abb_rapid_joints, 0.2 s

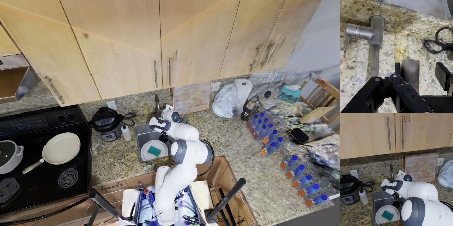R joints 82 -28 -87 -142 11 178 -51, 618 -28 391, 65 31 -70, -43 90 0, 52. Camera -342 21 1596, 63 -10 -77, -16 -99 0
MoveAbsJ [82.1,-28.3,-87.5,-141.8,11.3,178.0,-50.9], vmax, fine, tool0;
g_MoveTo 52.4;

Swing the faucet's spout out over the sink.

MoveAbsJ [69.1,-29.3,-76.1,-143.7,10.6,174.4,-49.7], vmax, fine, tool0;
g_MoveTo 77.0;
